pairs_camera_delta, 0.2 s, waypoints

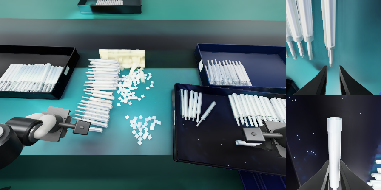R 406 174 410, 0 53 85, 11 -84 53, 14. L -295 120 445, -17 35 92, -13 92 -37, 18. Camera 488, 1 -52 -85

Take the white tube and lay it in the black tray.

R: position x=-2 y=-1 z=+0 rotation rx=+0.1 ry=-0.4 rz=-0.2 grip=-14 | L: position x=+2 y=+0 z=+1 rotation rx=+0.3 ry=+0.7 rz=+0.0 grip=+1
